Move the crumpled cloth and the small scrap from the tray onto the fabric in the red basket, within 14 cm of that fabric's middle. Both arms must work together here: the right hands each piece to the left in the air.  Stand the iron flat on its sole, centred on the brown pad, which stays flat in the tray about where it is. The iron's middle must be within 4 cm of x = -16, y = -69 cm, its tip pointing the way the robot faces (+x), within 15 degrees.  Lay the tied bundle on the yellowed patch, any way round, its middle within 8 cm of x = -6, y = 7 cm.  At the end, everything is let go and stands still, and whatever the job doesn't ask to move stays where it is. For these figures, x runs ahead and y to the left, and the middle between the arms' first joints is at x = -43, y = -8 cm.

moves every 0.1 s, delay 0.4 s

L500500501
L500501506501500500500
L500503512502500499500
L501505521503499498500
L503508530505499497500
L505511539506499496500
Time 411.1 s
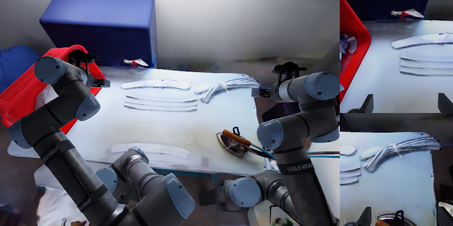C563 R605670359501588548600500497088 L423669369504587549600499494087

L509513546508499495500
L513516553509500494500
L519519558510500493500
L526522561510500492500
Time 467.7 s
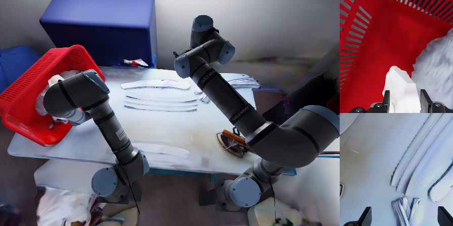C563 R532692398500600500448501586087 L337733422415521548537589528048

L515497516500500499500
L517496516
L518496516501500498500
L514496512
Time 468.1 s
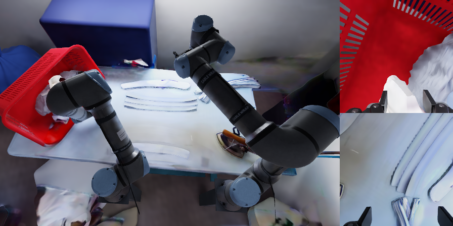C563 R532692398500600500448501586087 L340733425415521548537589528052

L514493505501499497514
L513491498501499495514
L514489492502499494514
L516488488502499493514
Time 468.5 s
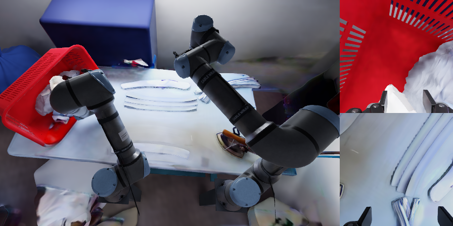C563 R532692398500600500448501586087 L343733429415522548538588527052

L517488487502498493507
L517487486502498492500
L517487486502498492500
L516488487501499493500
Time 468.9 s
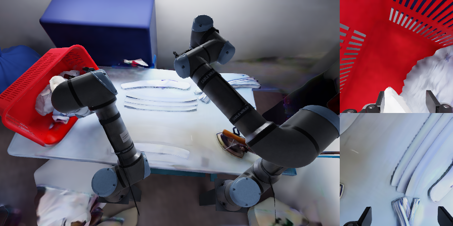C563 R532692398500600500448501586087 L347731430415524547541587528063

L522482477502497488510
L530475467502496482510
L536468456503494476520
L540464449503493472520
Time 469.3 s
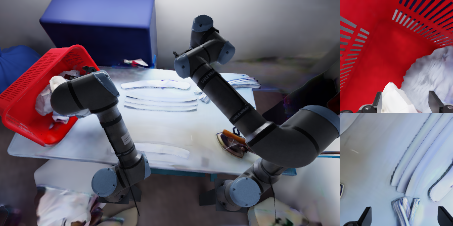C563 R532692398500600500448501586087 L351728427416529546546584530066

L532472458502494477515
L523481470501496484511
L513490481501497491505
L506495490500498495500
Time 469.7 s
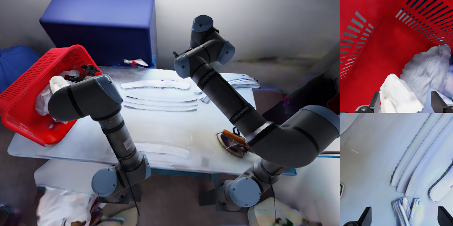C563 R532692398500600500448501586087 L357723420419539545555576533074

L502498494
L501499497
L500499498
hold
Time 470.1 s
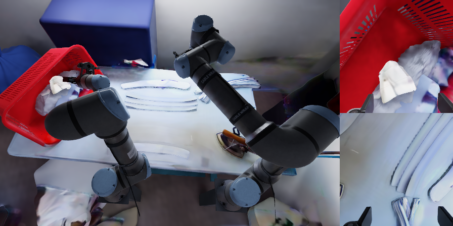C563 R532692398500600500448501586087 L363717412425551542565567536087

hold
hold
hold
hold
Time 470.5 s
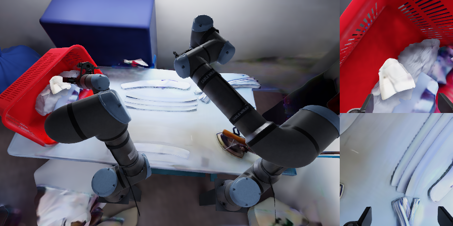C563 R532692398500600500448501586087 L364717411425552541566565537087

R507507510500501500500
R528526536500504500500
R562555571500509500500
R558552566500509500500
R595578589500513500500
R577562568500510500500
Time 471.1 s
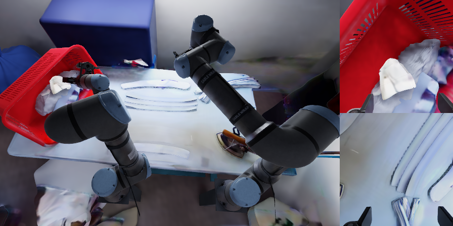C563 R533693399500600500449501586087 L364717411425552541566565537087

R617587583500514500500
R594569562500511500500
R573553545500508500500
R605573549500511500500
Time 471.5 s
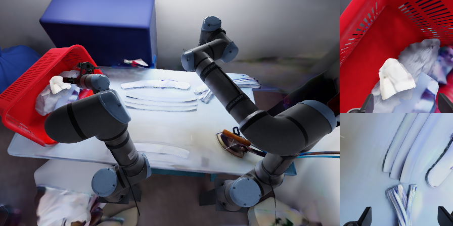C563 R547705415500600500455501589087 L364717411425552541566566537087

R583558536500508500500
R620581541500511500500
R596564529500509500500
R610573525500510500500
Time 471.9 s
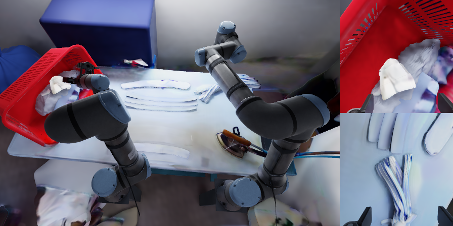C563 R570722431500600500464500593087 L364717411425552541566566537087

R596564517500509500500
R573549511500506500500
R548533506500504500500
R527519503
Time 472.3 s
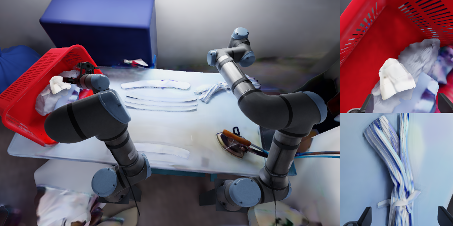C563 R594738441500600500472500596087 L364717411425552541566566537087

R513510502
R506505501
R503503501
R501502501
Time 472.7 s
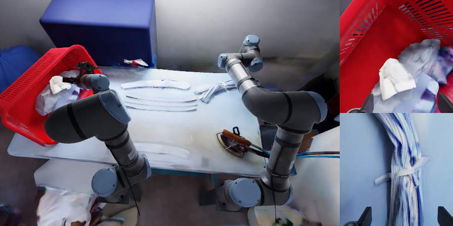C563 R612750444500600500477500597087 L364717411425552541566566537087

hold
hold
hold
hold
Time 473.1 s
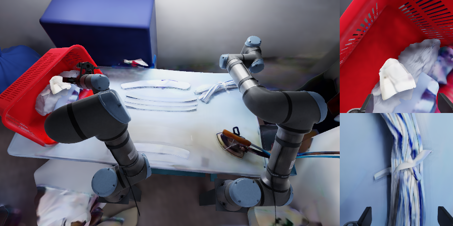C563 R615752444500600500478500598087 L364717411425552541566566537087

hold
R497507502
R493521507500502500500
R491529509
R492526508
R494519506
R497511503
R498506501
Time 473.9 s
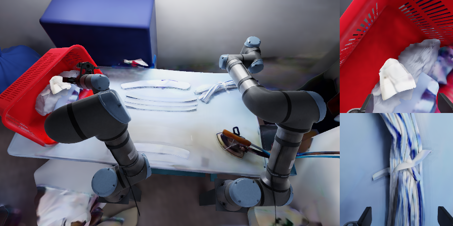C563 R614754445500600500478500598087 L364717411425552541566566537087

R499503500
hold
hold
hold
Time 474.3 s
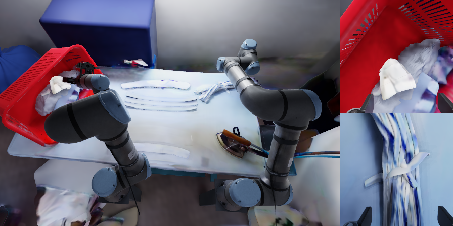C563 R613759447500600500479500598087 L364717411425552541566566537087

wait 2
R500510500
R500529500
R500539500
R500535500
R500525500
R500514500
R500507501
